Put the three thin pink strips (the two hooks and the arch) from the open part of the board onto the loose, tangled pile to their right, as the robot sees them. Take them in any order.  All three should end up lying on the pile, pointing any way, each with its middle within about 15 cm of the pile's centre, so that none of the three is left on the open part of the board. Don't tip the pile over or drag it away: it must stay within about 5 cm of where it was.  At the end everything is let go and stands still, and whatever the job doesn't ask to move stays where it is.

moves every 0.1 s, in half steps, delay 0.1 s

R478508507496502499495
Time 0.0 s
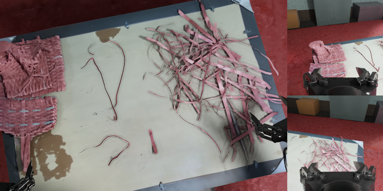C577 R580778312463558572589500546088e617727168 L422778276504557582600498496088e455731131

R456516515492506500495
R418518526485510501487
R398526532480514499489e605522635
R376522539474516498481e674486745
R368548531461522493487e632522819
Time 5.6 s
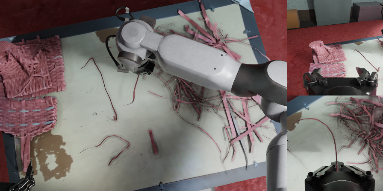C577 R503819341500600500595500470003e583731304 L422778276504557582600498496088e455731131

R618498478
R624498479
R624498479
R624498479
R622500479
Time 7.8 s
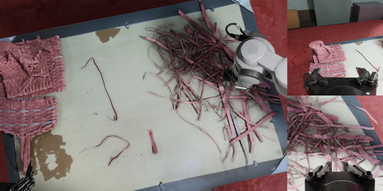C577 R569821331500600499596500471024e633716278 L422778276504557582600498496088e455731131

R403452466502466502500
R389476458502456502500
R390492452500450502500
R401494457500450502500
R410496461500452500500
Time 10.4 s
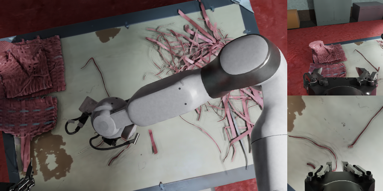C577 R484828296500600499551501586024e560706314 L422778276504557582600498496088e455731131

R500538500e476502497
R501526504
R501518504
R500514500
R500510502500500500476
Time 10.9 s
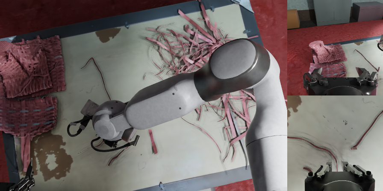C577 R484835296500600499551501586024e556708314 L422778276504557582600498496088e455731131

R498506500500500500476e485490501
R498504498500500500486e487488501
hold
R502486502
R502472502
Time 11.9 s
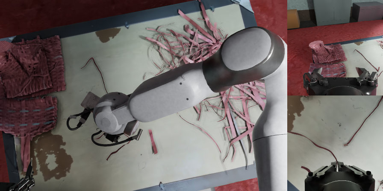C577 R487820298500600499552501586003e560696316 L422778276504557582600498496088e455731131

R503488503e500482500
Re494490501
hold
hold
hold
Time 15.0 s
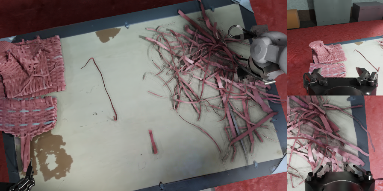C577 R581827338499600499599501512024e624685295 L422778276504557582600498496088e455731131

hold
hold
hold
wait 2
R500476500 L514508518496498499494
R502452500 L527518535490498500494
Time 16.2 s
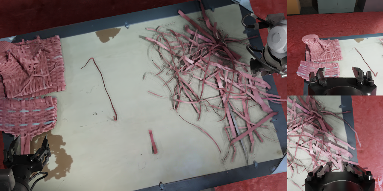C577 R586805337499600499599501512024e631673285 L434784293503568573600492504065e419733150

R535444500 L577574593429490506486e348530880
R517476496e468440505 L567576595422490511479e411520898
R506492499e461452518 L567576603415490513486e479524897
R504498499 L573570619414492515481e512480907
L584558636417494514487e542426901
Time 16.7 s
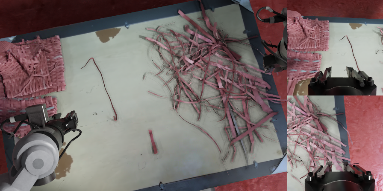C577 R592796337499600500599501512024e625655284 L453799310506590544597485517035e398741204

Re468474515 L577560639427496516492e576412852
Re458466521 L559564639439494517500e611422788
R504498501 L532566612466492513500e600452675
L515576571486494507500
Re463474516 L504566530495496505500
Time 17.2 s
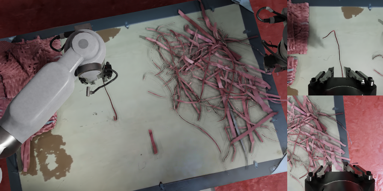C577 R592796337500600500599500512024e621652286 L471816335502600502597498524025e414733263

Re454470520 L508546512
R505498503 L503526503e503482515
L502510498e495478513
L491498504
L493500503
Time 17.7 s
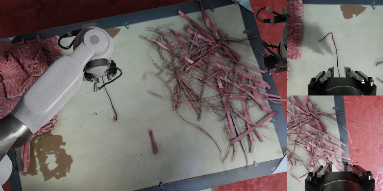C577 R592796336500600499599500512024e617649287 L473824338500600500597500525025e419733267

L494502499
L496500499
hold
hold
hold
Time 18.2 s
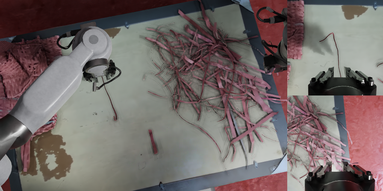C577 R592796337500600499599501512024e616648288 L472824338500600500597500525025e419732267

L500516502
L500532502
L500548498e508492510
L503554495e509488514
L494540501
L498530502
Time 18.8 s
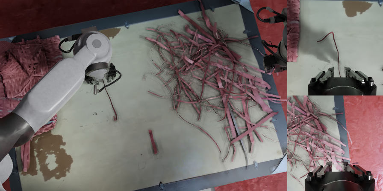C577 R592796337500600499599501512024e616648288 L471833339500600500597500525025e420731269

L502522500
L505518495e502478517
L505512497498502500475e499468520
L496506501500504502475
L500504500500502500487
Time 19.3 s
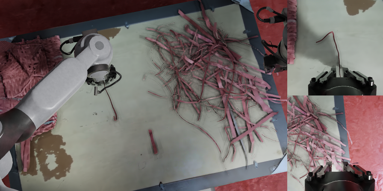C577 R592796337500600499599501512024e616648288 L471837339500600500597500525008e421729271

hold
L502488500
L502474500
L510438502e484462509
L518410504e481450512
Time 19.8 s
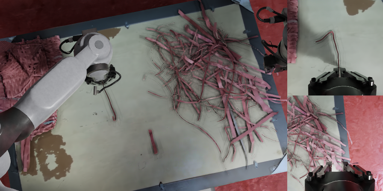C577 R592796337500600499599501512024e616648288 L472833338500600499597500525003e420727272

L523416509
L528440504
L518472500
L510490502
L504498501
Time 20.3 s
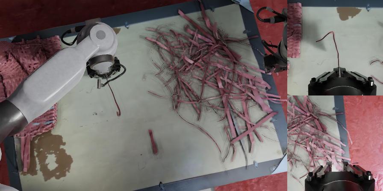C577 R592796337500600499599501512024e616648288 L475819339500600500597500525003e418719274

L504498501
L504498501
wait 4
L522498501502500498498
L545494502505500497498
L580492502508502492498
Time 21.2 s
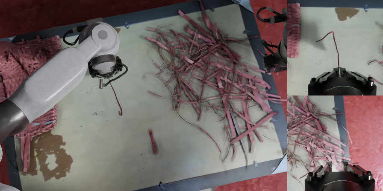C577 R592796337500600499599501512024e616648288 L478818339501600501597499525003e419720274

L598492502511502488498
L615490502514502483498
L620488503517504479498
L623488501517504479498
L623488499517502479498
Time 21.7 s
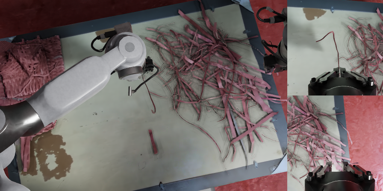C577 R592796337500600499599501512024e616648288 L505815342514598514596483522003e425724276

L625488500517502479498e534550493
L623490499517504479498e541556491
L626506498513502480498
L619522498511502486498
L584546499505500495498
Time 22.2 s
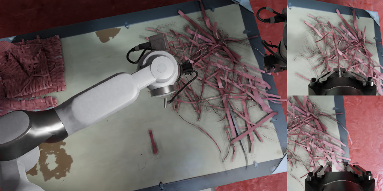C577 R592796337500600499599501512024e616648288 L537812343531591529592463516003e435734276

L550564495
L520556501e535530492
L508542500e521524488
L502524498498500500523
L498512500500500500523
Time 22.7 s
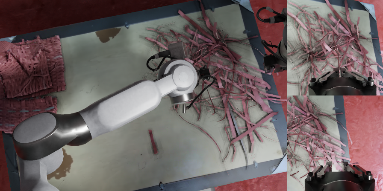C577 R592796337500600499599501512024e616648288 L548823343532590530591462515005e446740276

L498506500500500500517
L498506500
L498506500
L498506498
L498504498
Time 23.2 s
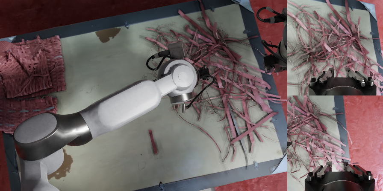C577 R592796337500600499599501512024e616648288 L547823343532590530591462515024e446740276

hold
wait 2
L493484494
L486468489
L474442486
L465424484
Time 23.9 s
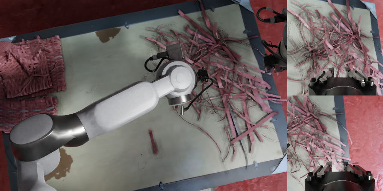C577 R592796337500600499599501512024e616648288 L545820341532590529591463515024e443739275

L453416483
L447412482
L442422485e437484479
L445430489e444486477
L457450490
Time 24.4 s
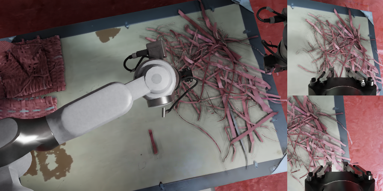C577 R592796337500600499599501512024e616648288 L532802336532590529591463515024e429734273

L467462492
L482478496
L494490501
L500496502
L500496502
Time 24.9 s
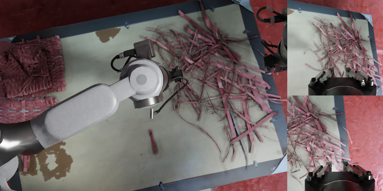C577 R592796337499600499599501512024e616648288 L526796334532590529591462515024e423732270

L500496502
hold
hold
hold
hold
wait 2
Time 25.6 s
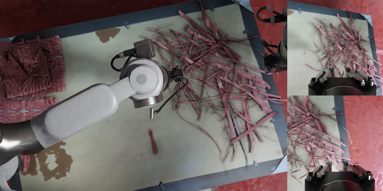C577 R592796337499600499599501512024e616648288 L526796335532590529591462515024e423732270

hold
hold
hold
hold
hold
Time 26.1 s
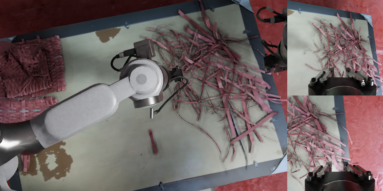C577 R592796337499600499599501512024e616648288 L526796335532590529591462515024e423732270

hold
hold
hold
hold
hold
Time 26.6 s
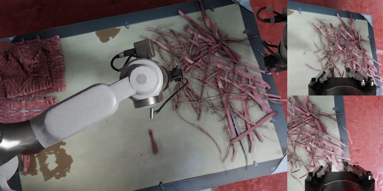C577 R592796337499600499599501512024e616648288 L526796335532590529591462515024e423732270

done
